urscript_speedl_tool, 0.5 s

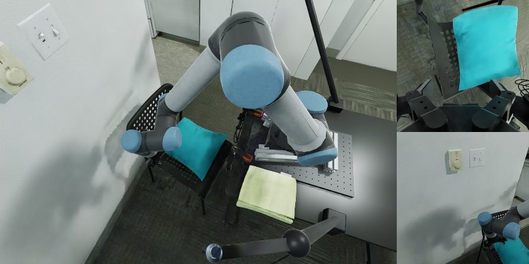R -148 875 425, 27 92 27, 64 -38 67, 85. Camera 849, 0 85 53, 100 0 0

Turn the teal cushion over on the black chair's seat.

speedl(in_tool([-0.044, -0.066, 0.225, -0.80, 0.21, -0.28]), a=5)
rq_move(0)
